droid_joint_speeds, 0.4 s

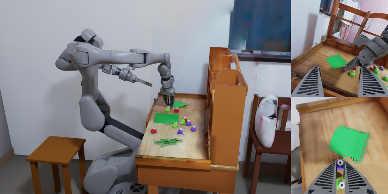R joints 5 -3 -101 -73 90 -57 3, 508 185 25, 13 35 -93, 94 -33 1, 22. L joints 157 2 -14 -168 -36 26 8, 361 253 148, 93 -2 -37, 11 -94 31, 119. Camera 518 -1770 795, -9 94 -34, 100 10 0

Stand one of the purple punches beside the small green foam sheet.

[-0.01, 0.00, -0.01, 0.01, -0.01, 0.01, 0.02, 0.70, 0.00, 0.00, 0.00, 0.00, 0.00, 0.00, 0.00, 0.01]
